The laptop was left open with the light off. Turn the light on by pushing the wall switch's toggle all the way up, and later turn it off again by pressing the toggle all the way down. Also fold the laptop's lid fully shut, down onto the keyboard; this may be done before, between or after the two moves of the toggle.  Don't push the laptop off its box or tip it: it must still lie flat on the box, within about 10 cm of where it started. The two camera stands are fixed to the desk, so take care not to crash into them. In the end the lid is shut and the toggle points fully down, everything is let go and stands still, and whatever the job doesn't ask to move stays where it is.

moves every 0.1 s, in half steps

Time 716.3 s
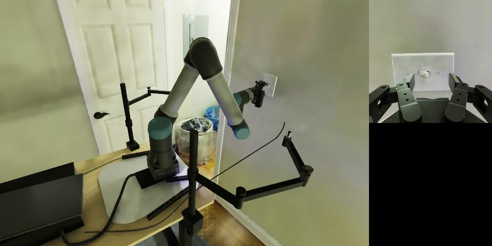C530 R622598522578500562499600501062

R438496450500500500529
R441494453499500498517
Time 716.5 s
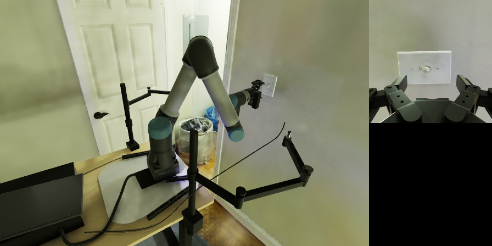C530 R617598518578500562499600500082

R454496462500500500505
R466496471
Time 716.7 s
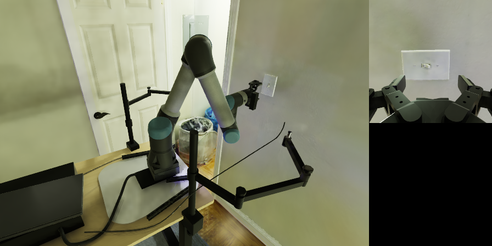C530 R612598515578500562499600501084

R483496485
R494498494
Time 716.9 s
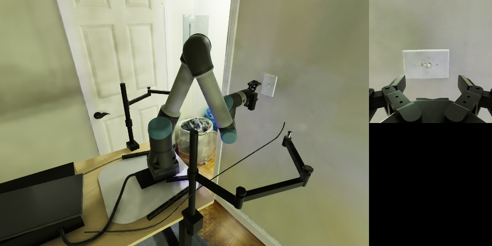C530 R611597513578501562499600501084

hold
hold
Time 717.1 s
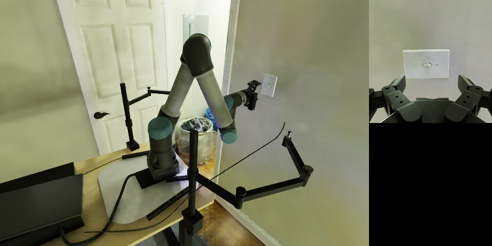C530 R611597513578500562499600501084

hold
hold
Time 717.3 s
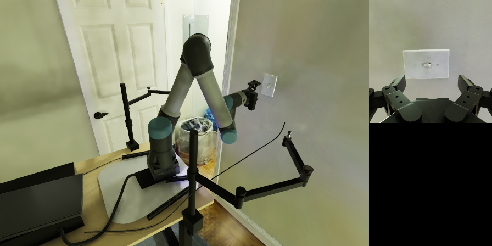C530 R611597513578500562499600500084

hold
hold
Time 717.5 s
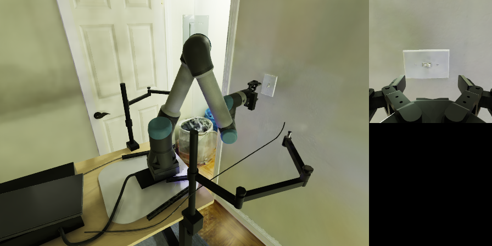C530 R611597513578500562499600500084

hold
hold
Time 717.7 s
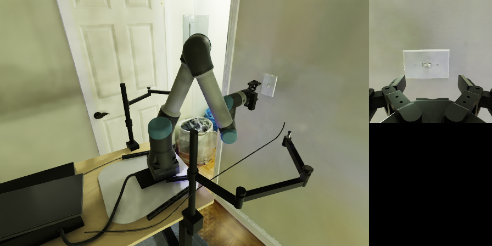C530 R611597513578500562499600500084

hold
hold
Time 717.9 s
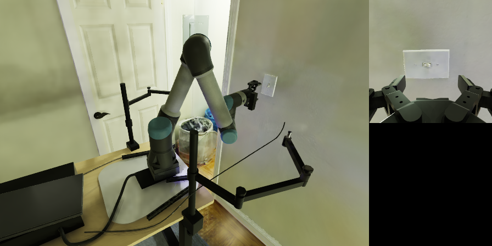C530 R611597513578500562499600500084

hold
hold
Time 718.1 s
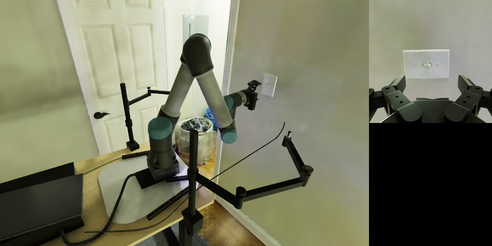C530 R611597513578500562499600500084

done
